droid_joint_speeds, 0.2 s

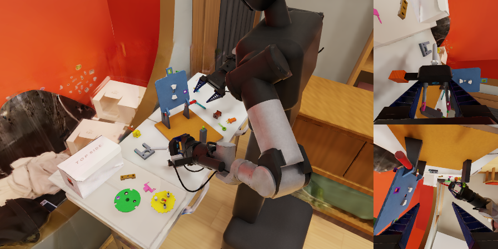R joints -12 -61 42 -111 -134 25 -17, 299 -53 186, 30 86 -40, -95 27 -15, 85. L joints 38 40 -24 -120 86 -15 77, 264 226 116, 90 -17 -40, 34 -29 89, 62. Camera -172 843 942, 38 -62 -68, -85 -53 0

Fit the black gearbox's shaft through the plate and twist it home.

[-0.50, 0.17, 0.92, -0.54, 1.21, -1.19, -0.29, 0.17, -0.11, -0.09, 0.10, -0.17, 0.50, 0.19, -1.27, 0.79]
